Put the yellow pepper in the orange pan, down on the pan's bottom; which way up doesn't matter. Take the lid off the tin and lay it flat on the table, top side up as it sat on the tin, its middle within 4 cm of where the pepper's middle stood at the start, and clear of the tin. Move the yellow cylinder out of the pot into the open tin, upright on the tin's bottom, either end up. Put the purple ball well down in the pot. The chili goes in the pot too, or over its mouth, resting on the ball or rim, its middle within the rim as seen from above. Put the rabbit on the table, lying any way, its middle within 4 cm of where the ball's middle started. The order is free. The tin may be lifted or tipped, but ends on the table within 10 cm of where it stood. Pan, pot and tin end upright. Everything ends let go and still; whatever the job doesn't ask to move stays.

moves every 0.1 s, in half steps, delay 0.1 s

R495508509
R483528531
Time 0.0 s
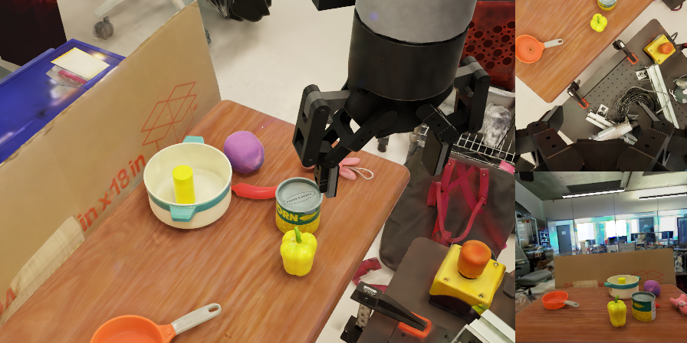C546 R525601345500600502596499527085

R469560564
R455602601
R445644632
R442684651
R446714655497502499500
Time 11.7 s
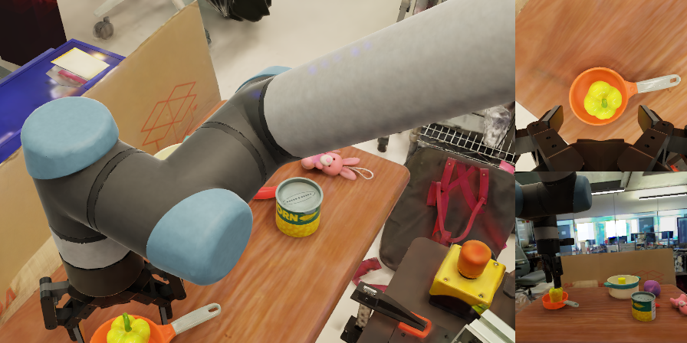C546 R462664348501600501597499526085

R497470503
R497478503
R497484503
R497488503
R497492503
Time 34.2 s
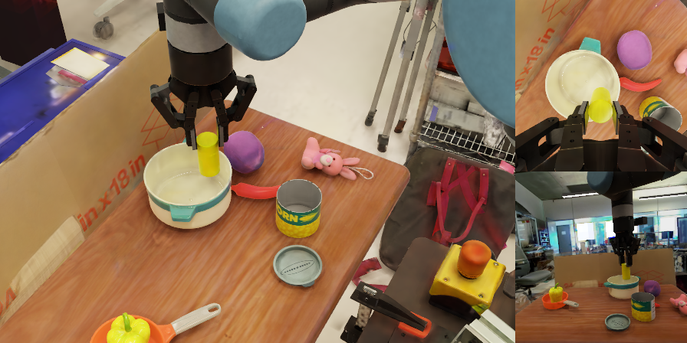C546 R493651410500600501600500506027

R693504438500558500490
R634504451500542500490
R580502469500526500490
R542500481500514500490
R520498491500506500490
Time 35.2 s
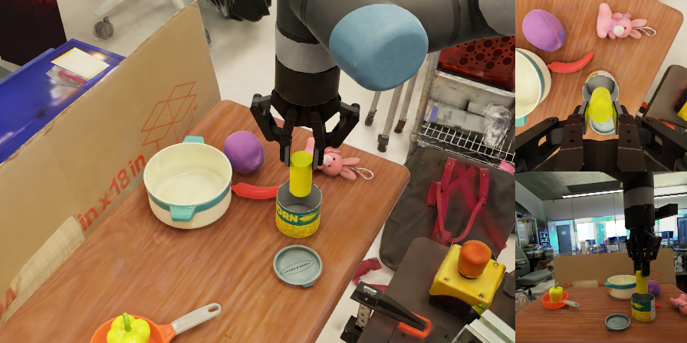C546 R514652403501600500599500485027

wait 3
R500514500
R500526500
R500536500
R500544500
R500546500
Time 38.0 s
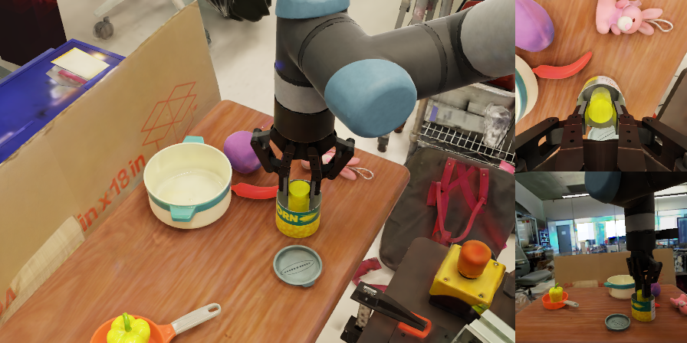C546 R514667403500600501599500485027

R500504500500500500512
R500502500500500500512
hold
R500494500
R500486500
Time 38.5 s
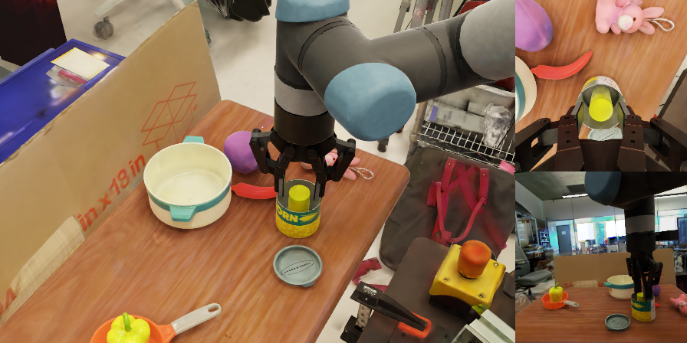C546 R514667403500600501599500484039

R500484500500500500540
R500482500500500500540
R498482501500500500540
R499486503502500499540
R499488503502500499538
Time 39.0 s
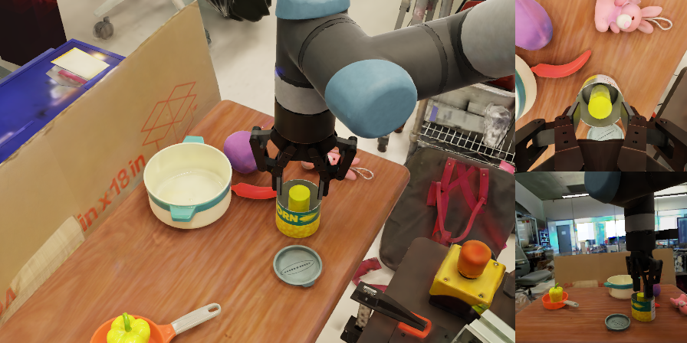C546 R514666402501600500599499484069

R499490503503500501523
R499490503503500501508
R499492503501500502506
R499494503
hold
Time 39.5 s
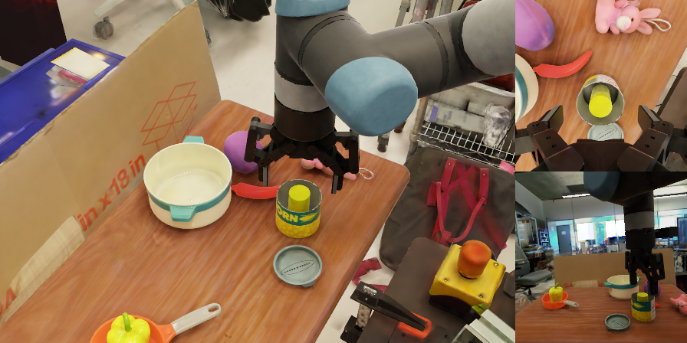C546 R514665403500600501599500484085

hold
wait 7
R492500512499504498500
R469500549499516498500
R439502595499532498500
R410506637500548500500
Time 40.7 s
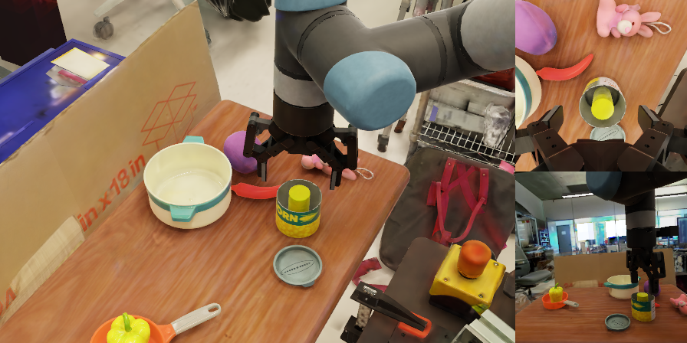C546 R511665408501600501598500479085

R388512662500558500500
R385518660500560500500
R401518632500550500500
R430516588500536500500
R455512551500522500500
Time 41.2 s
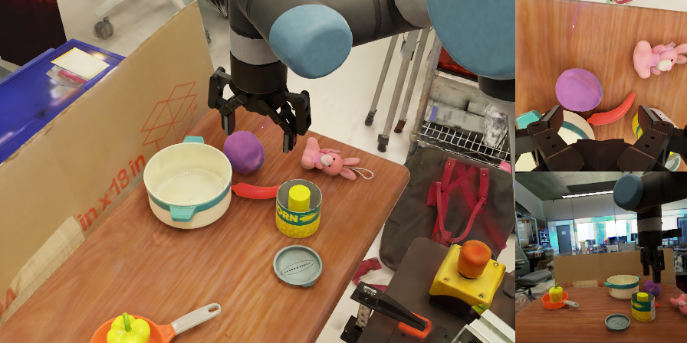C546 R497666429501600501589500454085

R474508525500512500500
R486506508
R492504501
R495502498
R495502498
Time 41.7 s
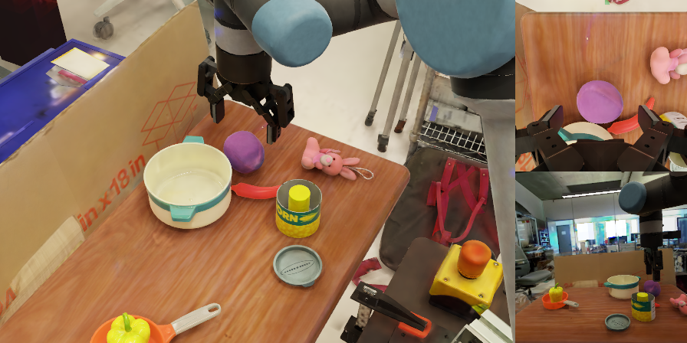C546 R495667432501600501586500450085

R497502497
hold
hold
hold
hold
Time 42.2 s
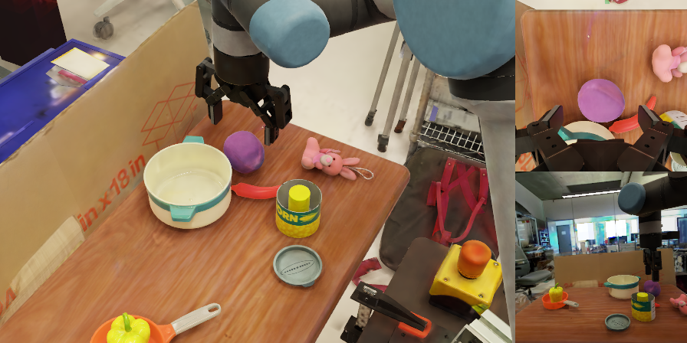C546 R494667432501600501587500450085

hold
R502512499
R502524499
R500536500
R500544500
R500548500
R499548498
R499540498
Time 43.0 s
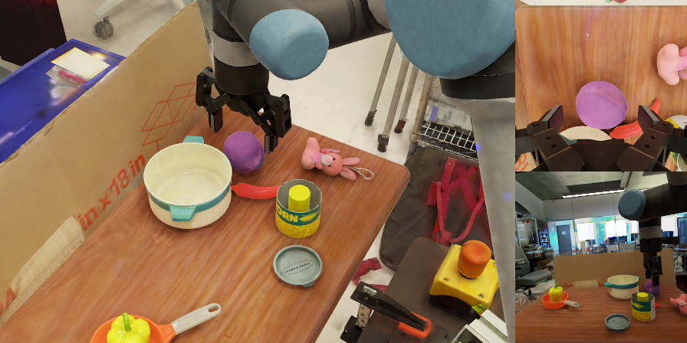C546 R494673432501600501587500450085

R501530497
R501520497
R502514499
R500510500500500500460
R500506500500500500460
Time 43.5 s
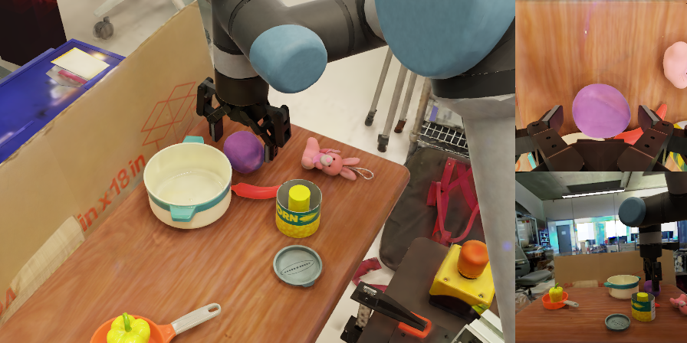C546 R494676432501600501587500450085

R500504500500500500460
hold
R500502500500500500460
R500502500500500500460
R500502500500500500460
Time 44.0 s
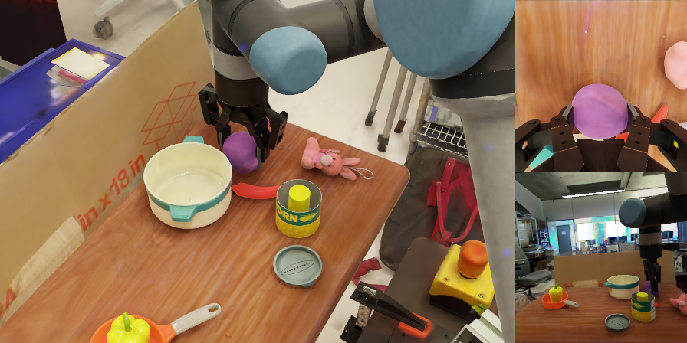C546 R494676432501600501587500450054

R500500500500500500460
R502488499500500500460
R502476499
R502464499
R500454500
R500446500
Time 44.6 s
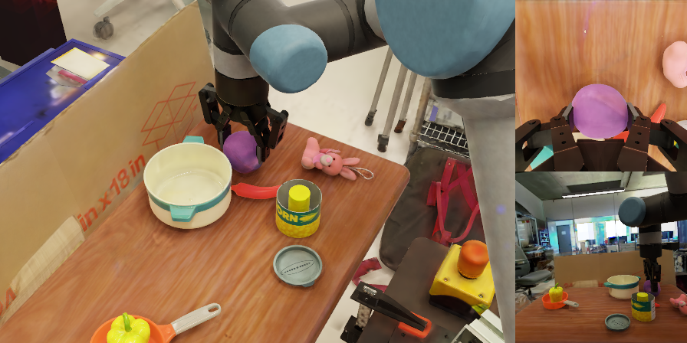C546 R494674431501600500587499450054

R499444503
R499442503
R499440503
R497440503
R497438503
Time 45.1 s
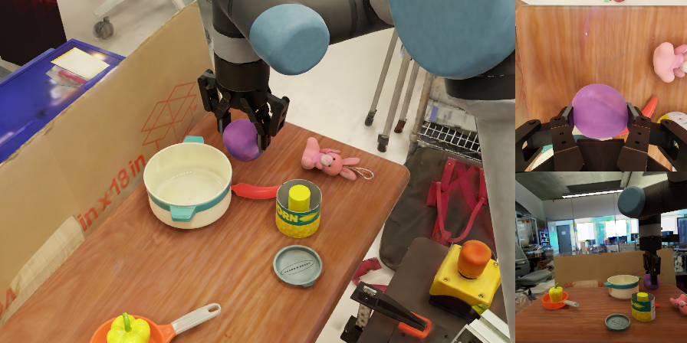C546 R494667431501600500587499450054

R498438505
R499440503
R499452503
R499464503
R499476503
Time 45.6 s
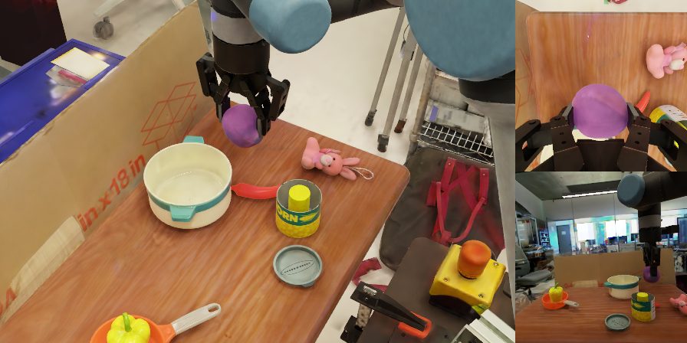C546 R494661431501600500587499450054

R499482503
R499486503
R499492503
R499496503
hold
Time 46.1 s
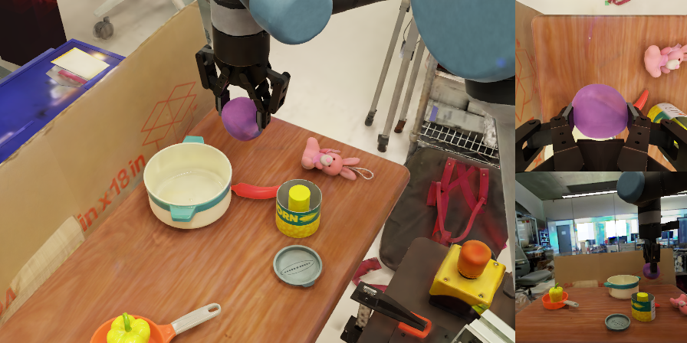C546 R494659432501600501587500450054

hold
R500504500
R500504500
R500504500
R500504500
R500504500
R500504500
R500504500
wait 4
R498500496500502500490
R491500491500510500490
R478500481500522500490
R464498468500536500490
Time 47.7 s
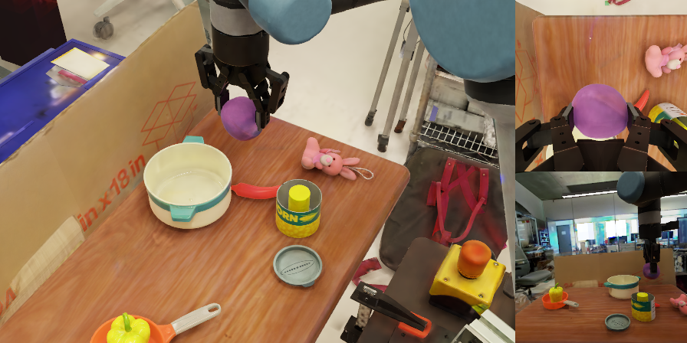C546 R493659431501600501585500448054

R452498456500550500490
R441498445500562500490
R435498437500570500490
R432496432500574500490
R432494430500576500490
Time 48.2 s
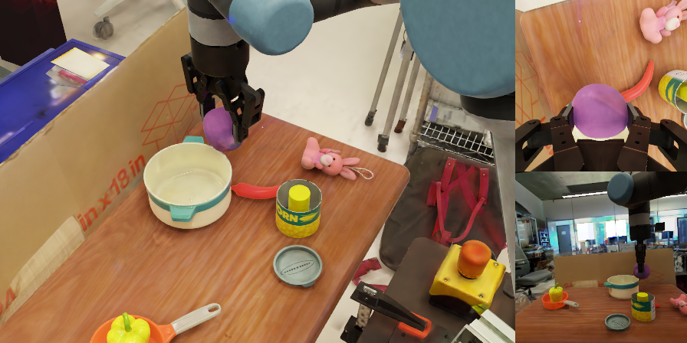C546 R484659424501600500564500423054

R434494431500572500490
R441494436500566500490
R451494445500556500490
R465494456500542500490
R478494470500528500490
